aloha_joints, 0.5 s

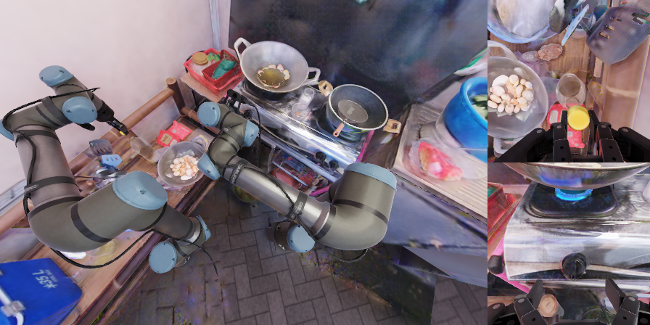R joints -39 -96 -88 -85 45 90, 585 -91 379, 56 -46 -69, -64 -77 0, 88. L joints -58 -106 -75 -89 88 -113, 590 511 305, 0 -1 -100, 57 82 -1, 32. Camera 85 -8 984, 38 -9 -92, -11 -99 5
[-1.013, -1.856, -1.304, -1.562, 1.539, -1.977, 0.37, -0.684, -1.670, -1.543, -1.490, 0.794, 1.571, 1.00]

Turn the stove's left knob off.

[-1.013, -1.856, -1.304, -1.562, 1.539, -1.977, 0.00, -0.716, -1.684, -1.578, -1.414, 0.790, 1.526, 0.20]
